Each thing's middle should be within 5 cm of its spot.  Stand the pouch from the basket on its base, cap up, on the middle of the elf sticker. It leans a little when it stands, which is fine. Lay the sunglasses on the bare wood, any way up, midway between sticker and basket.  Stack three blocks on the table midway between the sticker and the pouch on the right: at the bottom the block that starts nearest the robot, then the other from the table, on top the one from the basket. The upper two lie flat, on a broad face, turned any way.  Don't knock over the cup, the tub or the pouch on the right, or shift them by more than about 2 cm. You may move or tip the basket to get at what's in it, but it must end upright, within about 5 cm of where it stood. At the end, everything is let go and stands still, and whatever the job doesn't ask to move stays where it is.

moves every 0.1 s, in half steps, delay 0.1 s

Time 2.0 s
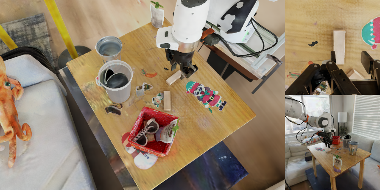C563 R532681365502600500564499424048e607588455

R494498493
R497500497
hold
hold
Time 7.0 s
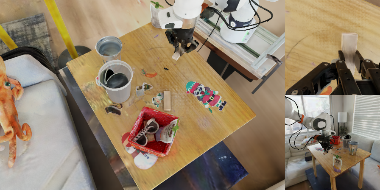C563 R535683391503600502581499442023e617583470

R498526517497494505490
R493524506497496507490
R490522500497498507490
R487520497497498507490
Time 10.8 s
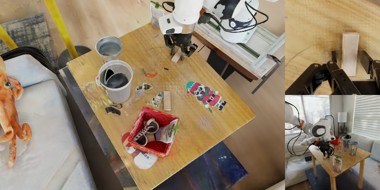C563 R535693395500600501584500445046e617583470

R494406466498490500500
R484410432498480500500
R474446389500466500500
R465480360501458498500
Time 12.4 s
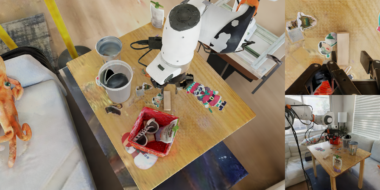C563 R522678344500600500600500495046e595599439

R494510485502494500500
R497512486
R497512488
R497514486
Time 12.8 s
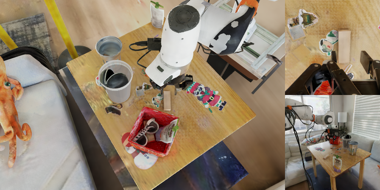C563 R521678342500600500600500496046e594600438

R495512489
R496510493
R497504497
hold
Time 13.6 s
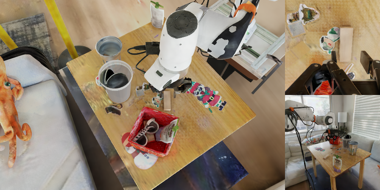C563 R521679340500600501600500499046e593602436

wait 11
R503520503
R503538503
R503548503
R500540498
R497536495
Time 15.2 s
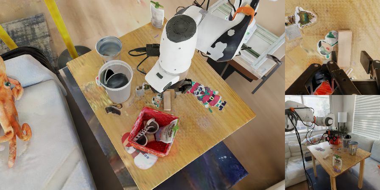C563 R522683342501600503600499499046e593602436

R494532493
R494530491495500503500
R492530492495500503500
R492528492
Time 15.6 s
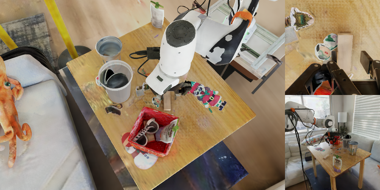C563 R522687342501600503600499499046e593602436

R492528492
R492526492
R491524490
R491518490
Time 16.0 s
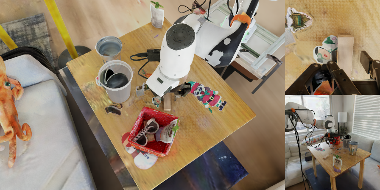C563 R523690342501600502600499499046e593602436

R489514490
R489510488
R489508488
R489508488495502503460
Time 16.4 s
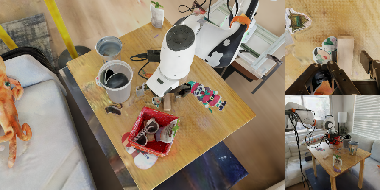C563 R523691343501600502600499499046e593602436

R489508488495502503460
R492508492496502501460
R495506495498500500465
R497504497500500500474
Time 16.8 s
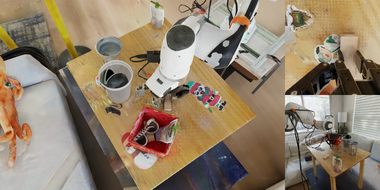C563 R522692342500600501600500499025e593602436

R497504497500500500475
R497504497500500500475
R497504497
R497504497
R498504499
R498504499
R498504499
R498504499
R500504498
R500504498
R498504499
R500504498
R500504498
R500504498
R500462500
R501420504500502500490
R508412533500510498490
R519414565501520498490
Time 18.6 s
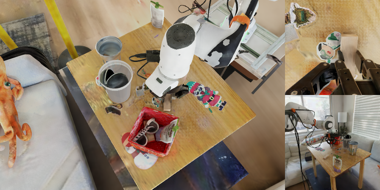C563 R521690341499600500600501499025e593602436

R530430583501524498490
R544450601503528495490
R555466613503530495490
R559476614501530496490
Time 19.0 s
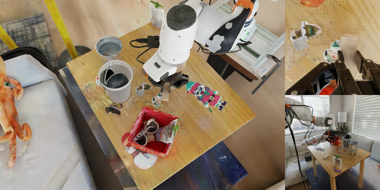C563 R519682347498600500599502490025e596598440

R560480617499530496490
R558482618497532497490
R557482614497530497490
R557482614496532499490
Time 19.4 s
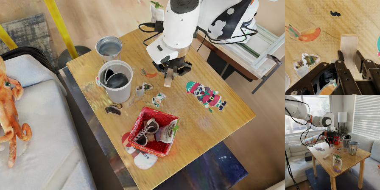C563 R524681363500600502597501475025e602591450

R557482612496532499490
R556484608496532499490
R556486608496532499490
R554488600496530499490
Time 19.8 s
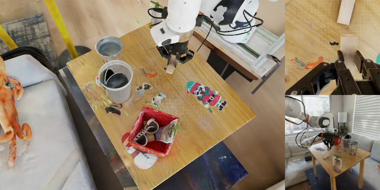C563 R527681375500600502593501463025e608586459

R550490591496526501490
R547490577496522501490
R539488555496516501490
R532498542498512500490
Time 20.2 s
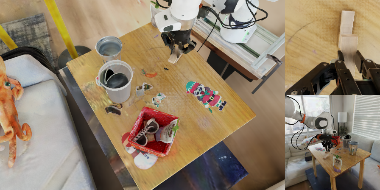C563 R531681388501600502587500451025e615584468

R528506531498510500490
R524512525498508500490
R522512524498508500490
R520508522498506500490
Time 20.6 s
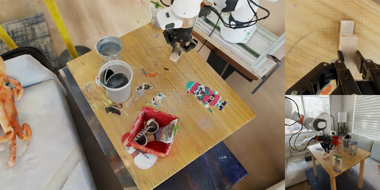C563 R533683391501600501586500449025e617583470

R520504522498506500490
R520502522498506500490
R520502522498508500490
R519498518498506500490
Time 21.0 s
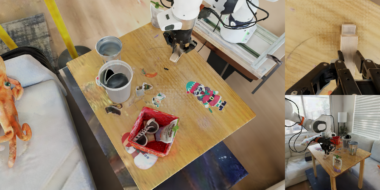C563 R533686393501600501585500447025e617583470

R518492516
R518488514
R515486513
R515484513
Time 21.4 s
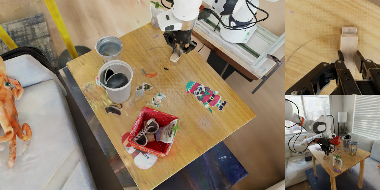C563 R534687394501600501585500447025e617583470

R515486513
R515486511
R512490509
R509494504
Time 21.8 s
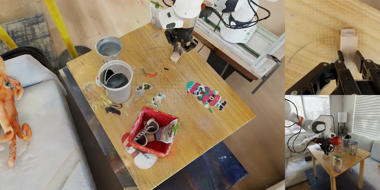C563 R535686395500600500584500446025e619583472

R504500501
hold
R500504498
R499502496
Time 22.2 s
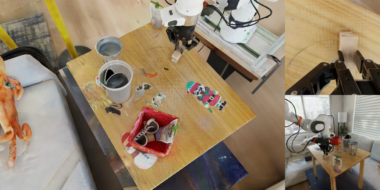C563 R536685396500600500584500445025e620583474

R497502497
R497502497
R497502497
R497502497
R497502497
R497500497
R497498497
R497498497
R497498497
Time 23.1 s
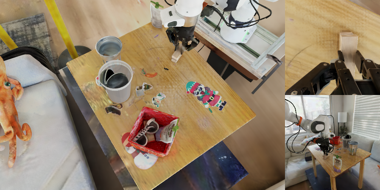C563 R536686395501600500584500445025e620583473

hold
hold
hold
hold
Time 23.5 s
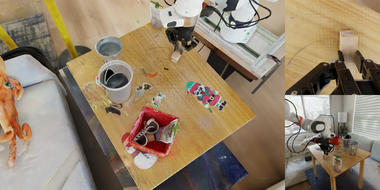C563 R535686395501600500584500445025e619583473

hold
R502504501
R502510501
R502514501
R502516501
R502514501
R500512500
R500508500
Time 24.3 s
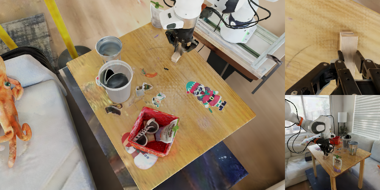C563 R535687395501600501584499445025e619583472

R500506500
R500506500497500503521
R500504500497500503521
R500504500497500503521
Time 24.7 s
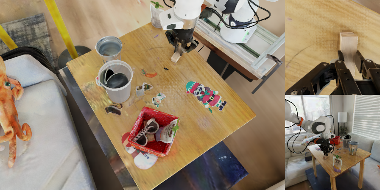C563 R536688395502600501584499445025e618583472

R500504502499500502514
R500504502499500502505
hold
hold
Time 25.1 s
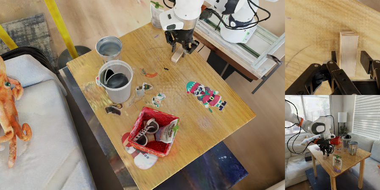C563 R535688395501600501584499445046e618583472

R503496503
R503496503
R503496503
R500496502
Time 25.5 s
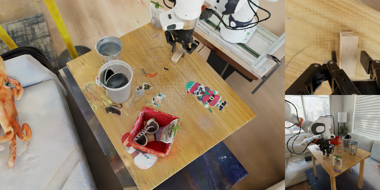C563 R535689395501600500584500445046e619583472

hold
R500460500
R500424498
R497394468499496504500
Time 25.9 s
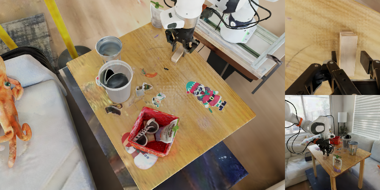C563 R535687395500600499584500445046e620583473

R494378440496492509500
R490384406495488513500
R489398383495486515500
R486410370496484517500
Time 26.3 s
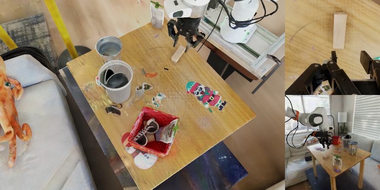C563 R535670386493600494586503449046e623582474

R482418362496484517500
R476432354496484517500
R470440345494484520500
R464460336494484520500
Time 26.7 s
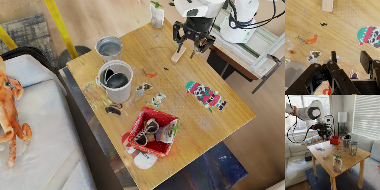C563 R535658370485598488589508456046e621583471

R462474326492484520500
R463494322492486520500
R462508318492486520500
R463516316492486520500
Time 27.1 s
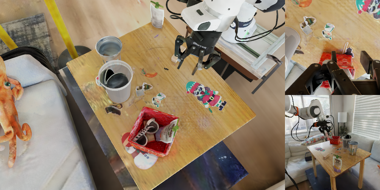C563 R533651349476595480592516464046e616584462

R463520316490486521500
R465520333492488518500
R468518351494490518500
R472516381495492513500
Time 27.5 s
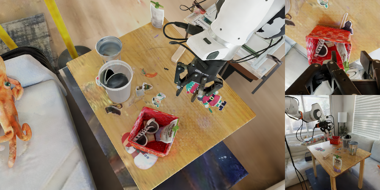C563 R530652325469591473593523470046e608589449

R476512405496494511500
R480510431498498509500
R482508449499500506500
R485508462
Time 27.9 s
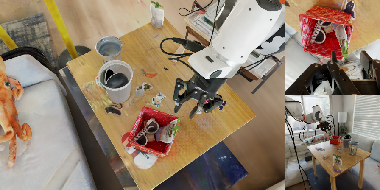C563 R528653312465588468593527474046e604594441

R487508472
R489510478
R492510481
R492512483
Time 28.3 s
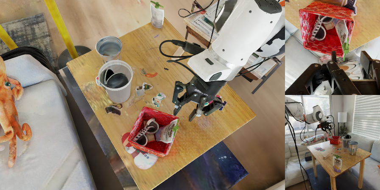C563 R527653310464588467592528474046e603596439

R494512485
R493510489
R495504497
R497500503
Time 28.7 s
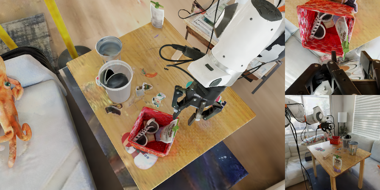C563 R527654307463587468592529473046e603597437

R499496506
R502496508
R504498507
R503500505
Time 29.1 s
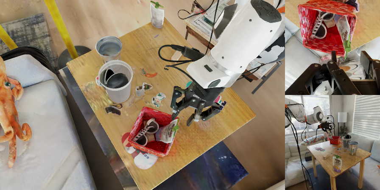C563 R526654307463587468592529473046e602598436

R503500505
R503500505
R503500503
R503500503
R503500503
R503500503
R503500503
R503500503
R503500503
R503500503
R503500503
R501502504
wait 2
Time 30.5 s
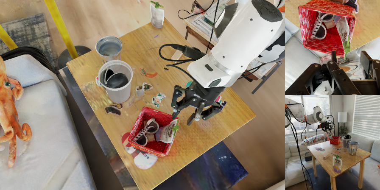C563 R526654307463588469592529473046e602597436

hold
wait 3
R494522493502500500500
R489538488504502499500
R486552483506504499500
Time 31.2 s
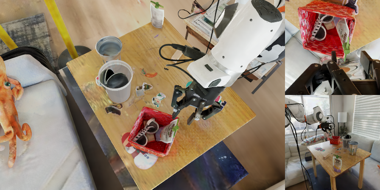C563 R527655308463588469592529473046e602597436

R484552477506504499500
R482546475
R481536472
R481526472
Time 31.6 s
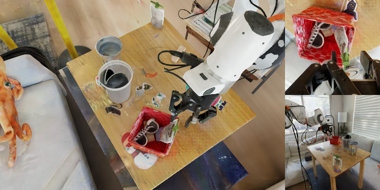C563 R526662308464589473592528473046e601599434

R481520470
R481518470
R480516468
R480518468
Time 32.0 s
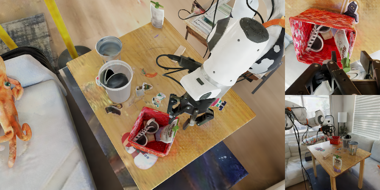C563 R525665308465590474592528473046e600600433

R480516468
R483510469
R485506469495500503500
R485502471495500503500
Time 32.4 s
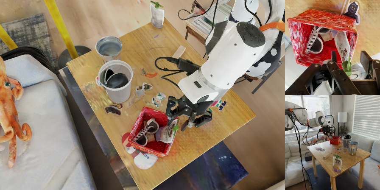C563 R524668307465590474592528473046e600601432

R487500470495500503500
R487500472495500503460
R488502476497500503460
R492504481499500502460
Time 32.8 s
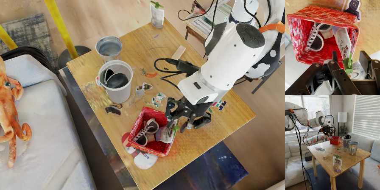C563 R523667305464589473592529473038e599602431

R493502489500500502466
R497500495500500500476
R500498500500500500482
R501498504500500500482
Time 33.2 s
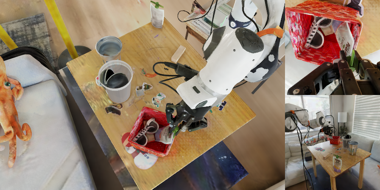C563 R522668303463589472592529473017e598604429

R503498505500500500482
R503498505
R503498505
R503498505
R503498505
R503498505
R503498505
R503498505
R503498505
R503498505
R503498505
R501500504
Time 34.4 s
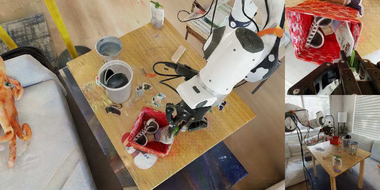C563 R522668303463589472592529472017e598604429

hold
hold
R501462498
R503424495
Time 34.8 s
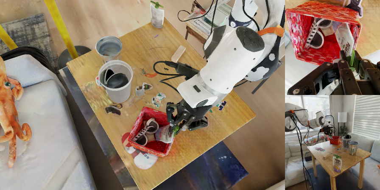C563 R522668303463589472592529473017e599603430

R506390492
R510372491
R518372500503498493490
R526380506502494489490
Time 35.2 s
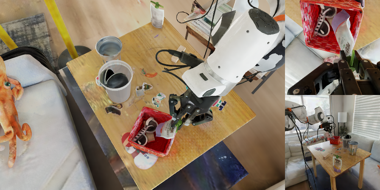C563 R522655303461588471591530471017e600602431

R540426530499490480490
R551466550496488474490
R559498568495486470490
R547512563498488476490
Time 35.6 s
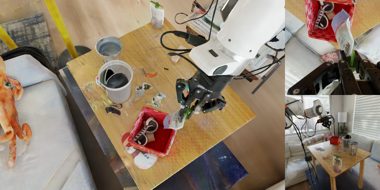C563 R528640307468589469593523471017e602598435

R551516568497488476490
R559516568492486475490
R567516575490484474490
R553510562491486479490
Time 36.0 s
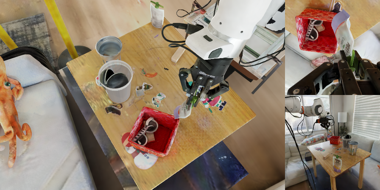C563 R533642315478592467595513473017e605593443

R555508567491486479490
R559508568491486478490
R566510573488486476490
R552506556490488482490
